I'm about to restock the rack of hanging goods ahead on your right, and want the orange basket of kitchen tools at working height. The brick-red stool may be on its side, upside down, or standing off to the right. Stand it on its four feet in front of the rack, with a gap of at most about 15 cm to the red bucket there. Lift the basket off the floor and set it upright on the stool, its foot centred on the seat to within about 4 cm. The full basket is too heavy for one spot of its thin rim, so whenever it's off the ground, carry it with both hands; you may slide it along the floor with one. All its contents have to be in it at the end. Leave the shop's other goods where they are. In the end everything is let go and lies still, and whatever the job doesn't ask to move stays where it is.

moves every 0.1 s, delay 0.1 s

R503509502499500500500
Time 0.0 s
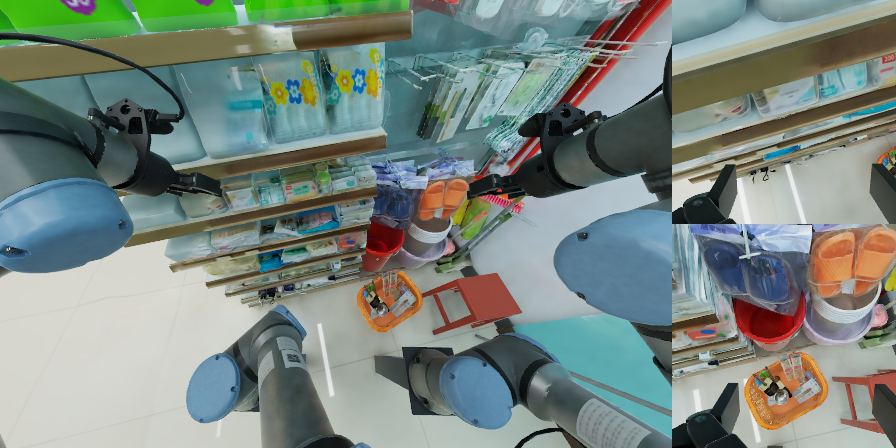C555 R593584327503589545600498498087 L424580329501588548600502496088

R505518504498499500500
R509534507496498500500
R511542509495497500500
R516556511494497500500
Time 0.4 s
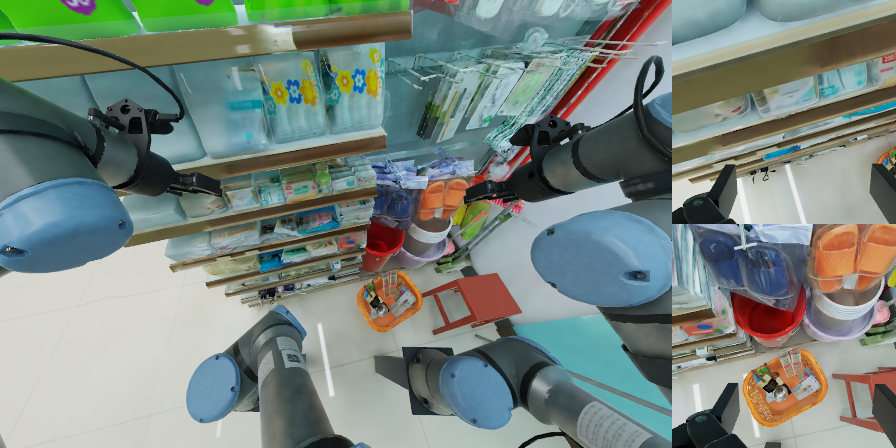C555 R595592329502590543600498500087 L424580329501588548600502496088

R517562513493496500500
R519569513492496500500
R519569513492496500500
R519570512492496500500
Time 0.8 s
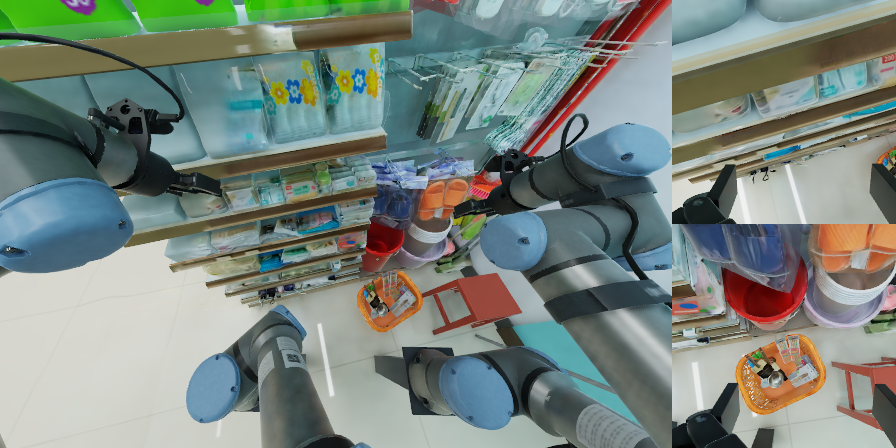C555 R601614334500594534600498505087 L424580329501588548600502496088

R518570512492495500500
R518571511492495501500
R518570511493495501500
R518570510493496501494
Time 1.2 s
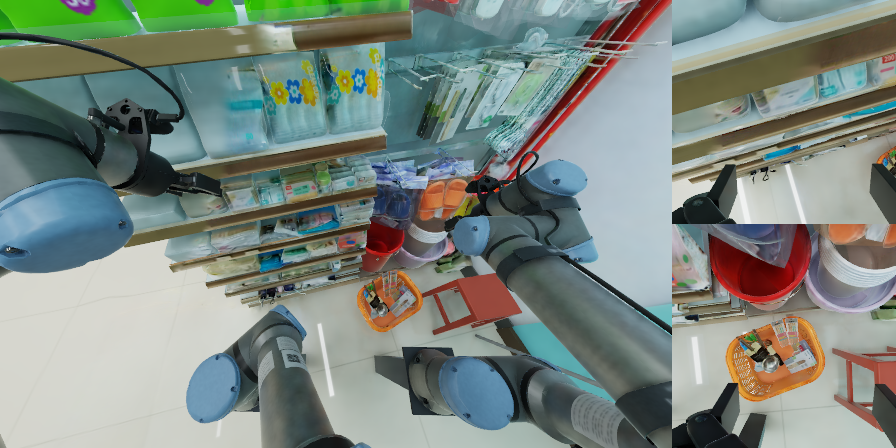C555 R608640338498597525599499511087 L424580329501588548600502496088

R517571510493495500494
R517572508493496500492
R517571508494495501500
R517571507494496501494
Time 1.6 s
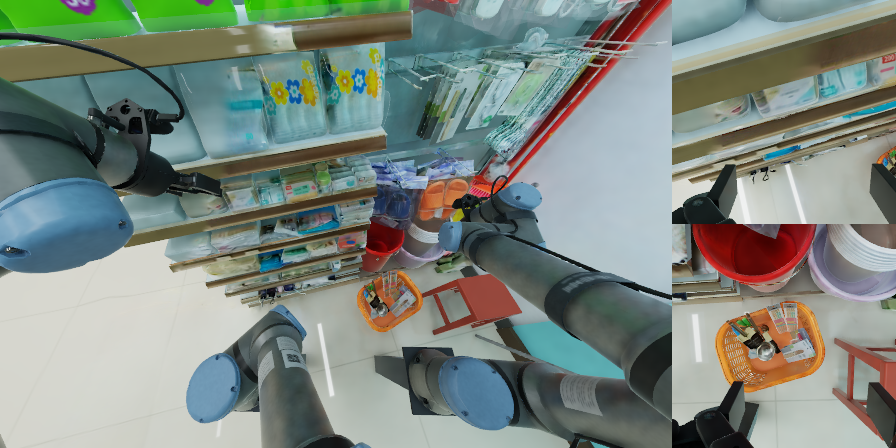C555 R614666342496599516599501517080 L424580329501588548600502496088

R516571507494496501500
R515571506495496500494
R516571506495496501500
R516572505496496501494
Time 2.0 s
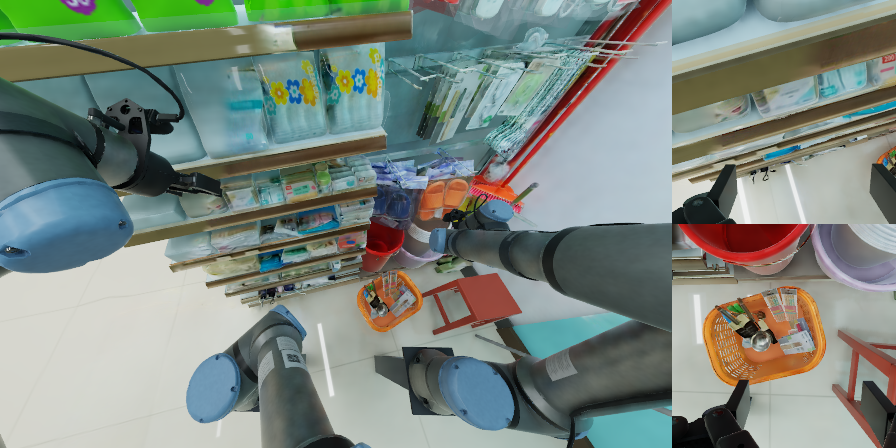C555 R620692344495599509597503522074 L424580329501588548600502496088

R516571505496497501500
R515572504496496500494
R514571504496496500500
R514572504497496500495
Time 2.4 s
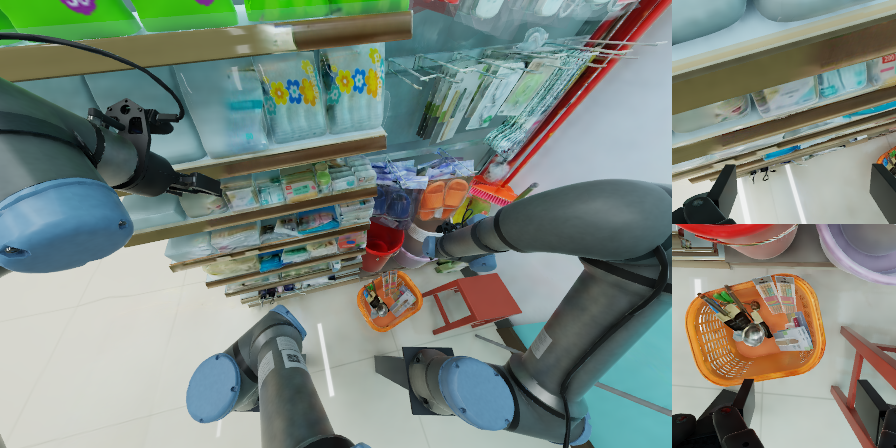C555 R625718346493600503596506527068 L424580329501588548600502496088

R514572503497497501500
R515573502498497501494
R514572502498496501500
R514573501498496500500
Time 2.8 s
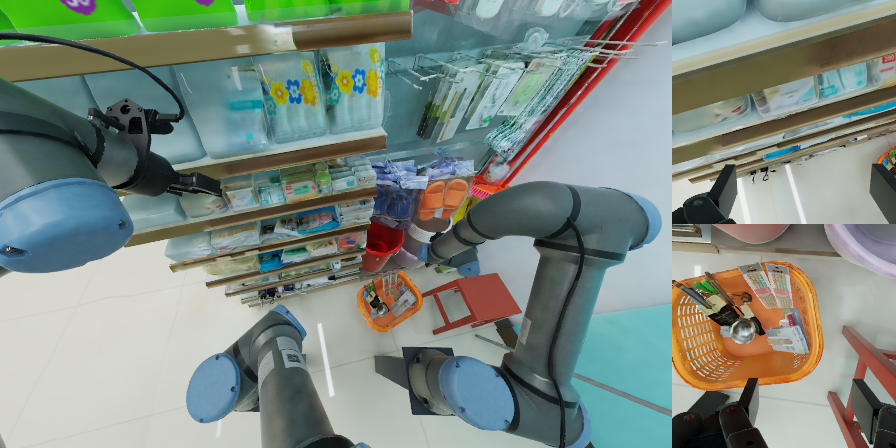C555 R630744347492600500595507531062 L424580329501588548600502496088

R513572501498496500500
R513573500498497500500
R513572500498496501500
R513573500499496501500
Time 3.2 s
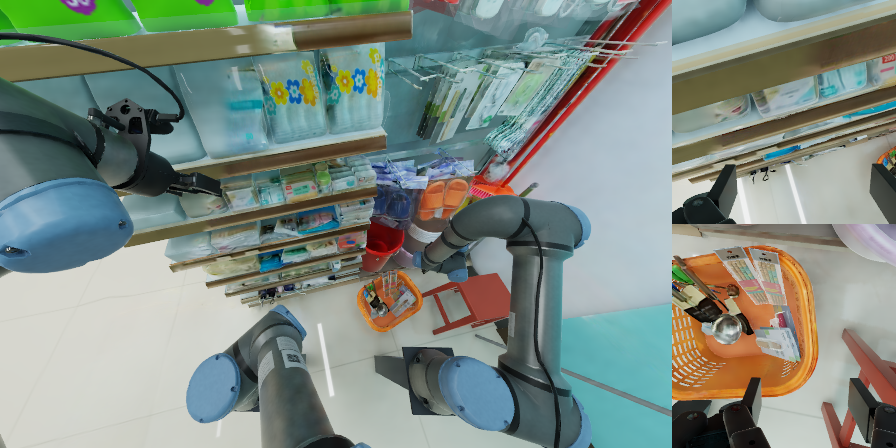C555 R635771348492600497593508535061 L424580329501588548600502496088

R512573498499496501500
R511570498500497501500
R511566498500497501500
R510558498500497500500
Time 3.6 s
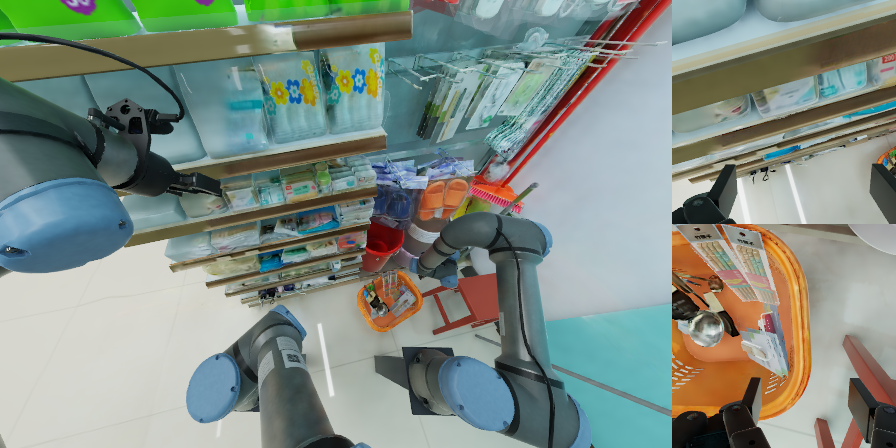C555 R640797347491600496591510539061 L424580329501588548600502496088

R508551499500497500500
R505541499
R503535498
R500525498
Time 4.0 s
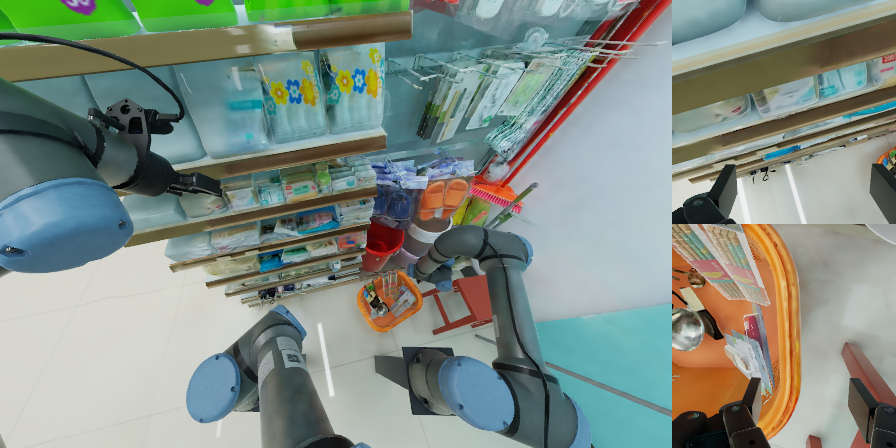C555 R642814347491600496590510542061 L424580329501588548600502496088

R499519498
R499510498
R499505499
hold
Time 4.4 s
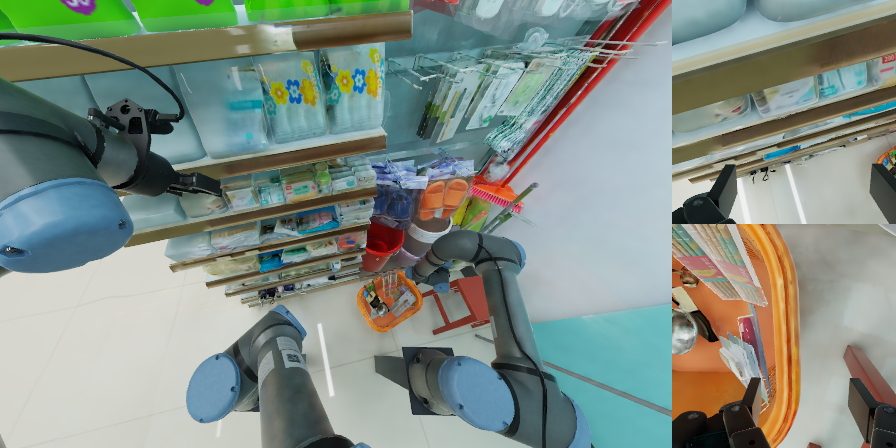C555 R642820347491600496590510542061 L424580329501588548600502496088

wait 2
R496509502500498500500
R492517504
R488528505500497500494
R487532505500498500494
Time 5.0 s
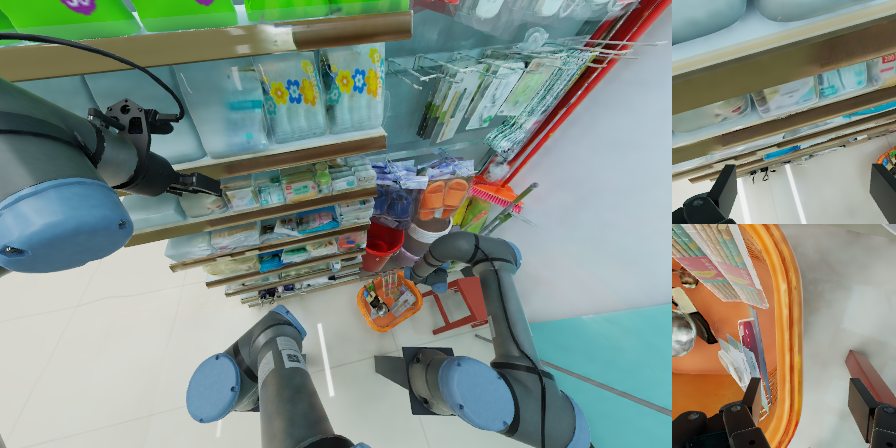C555 R640824348491600495589510544061 L424580329501588548600502496088

R489534503500498500492
R493533501
R496531498
R497530498
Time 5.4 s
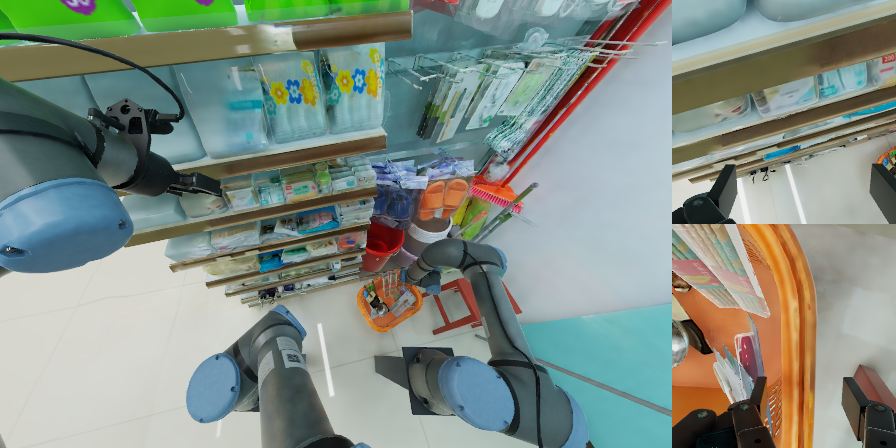C555 R637836349491600495589510545053 L424580329501588548600502496088

R497524498
R498518499
R499508499500500500460
R500503500500500500460
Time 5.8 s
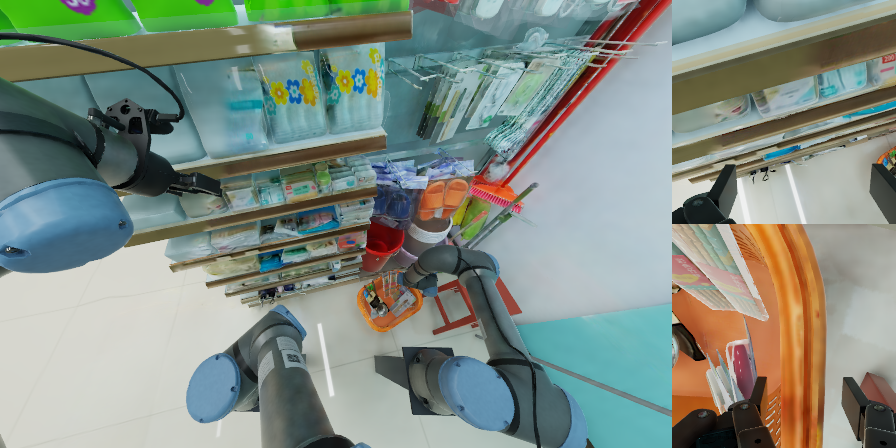C555 R636844348491600495589510545052 L424580329501588548600502496088

R500499500500500500460
R500498501500500500465
R500498500500500500472
R501498501500500500472
